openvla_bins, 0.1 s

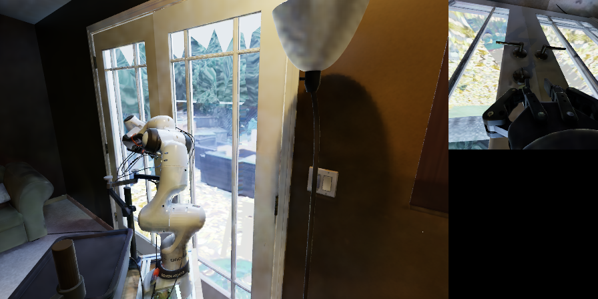R -483 54 1538, 23 70 68, -87 -17 47, 32. Camera 813, 0 -97 -25

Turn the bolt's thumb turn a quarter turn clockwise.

127 129 128 127 127 129 95
